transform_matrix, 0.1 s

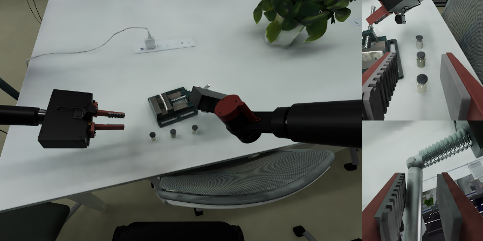R 656 -80 59, 83 19 -53, -1 94 33, 21. L 484 170 132, 13 -94 -31, -99 -13 0, 29. Camera 249 14 533, 51 -2 -86, 0 -100 2
right matrix: -0.561 -0.008 0.828 0.656 0.273 0.942 0.194 -0.080 -0.782 0.335 -0.526 0.059; gripper: 0.021
left matrix: 0.044 -0.991 0.126 0.484 -0.305 -0.133 -0.943 0.170 0.951 0.003 -0.309 0.132; gripper: 0.029

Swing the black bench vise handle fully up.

right matrix: -0.561 -0.008 0.828 0.648 0.273 0.942 0.194 -0.084 -0.782 0.335 -0.526 0.064; gripper: 0.019
left matrix: 0.043 -0.991 0.126 0.484 -0.306 -0.133 -0.943 0.170 0.951 0.002 -0.309 0.132; gripper: 0.030
